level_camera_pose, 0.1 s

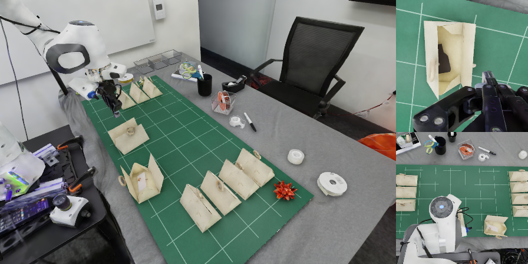R -366 496 671, -2 100 -1, -73 -1 69, 0. Camera 627, -4 68 74, 100 5 0
R409624418498600499427499569000

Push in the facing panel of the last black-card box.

R406624419500600500429500570000
